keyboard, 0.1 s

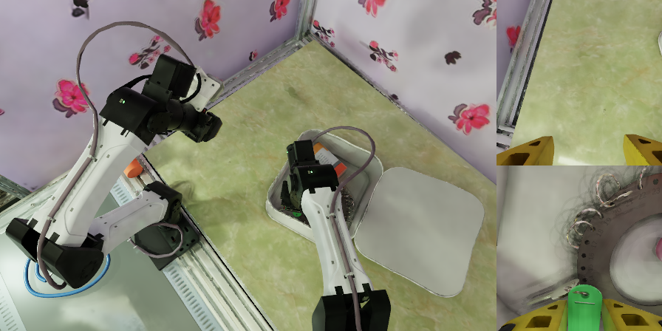R 128 788 247, 6 99 12, 98 -3 -21, 21. L -101 616 394, 33 82 47, 81 2 -59, 44. Camera 837, 0 91 41, 100 0 0

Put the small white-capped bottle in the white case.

R> a1 x3
